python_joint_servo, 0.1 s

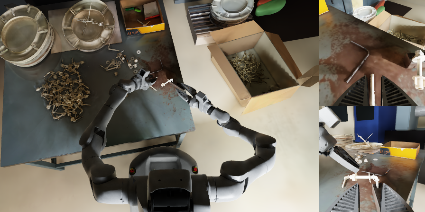R joints -5 -59 -98 -81 65 36 8, 604 -107 81, 70 68 -23, 70 -72 0, 42. L joints 13 31 42 -80 -32 47 -19, 692 62 51, 52 -47 -71, -66 -75 1, 24. Camera 4 30 1389, 34 0 -94, -2 -100 0
right.servo_j([-0.087, -1.027, -1.718, -1.415, 1.127, 0.626, 0.135])
right.gripper.move(0.042)
left.servo_j([0.223, 0.540, 0.734, -1.398, -0.560, 0.812, -0.338])
left.gripper.move(0.024)

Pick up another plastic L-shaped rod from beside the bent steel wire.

right.gripper.move(0.043)
left.servo_j([0.224, 0.540, 0.734, -1.393, -0.554, 0.804, -0.338])
